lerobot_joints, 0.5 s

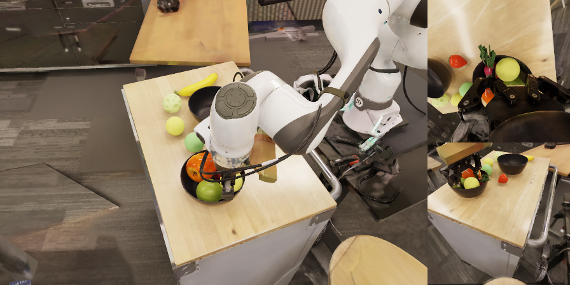R joints 26 31 -11 -90 -3 113 44, 639 160 60, -8 -19 -98, 44 88 -20, 65. Camera 843 557 728, -25 -60 -76, -92 38 0
{"j1.pos": 26.4, "j2.pos": 30.9, "j3.pos": -11.5, "j4.pos": -89.6, "j5.pos": -3.5, "j6.pos": 113.4, "j7.pos": 43.6, "grip.pos": 75}

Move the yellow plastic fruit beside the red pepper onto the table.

{"j1.pos": 26.5, "j2.pos": 29.9, "j3.pos": -11.3, "j4.pos": -90.5, "j5.pos": -3.6, "j6.pos": 113.6, "j7.pos": 43.7, "grip.pos": 75}
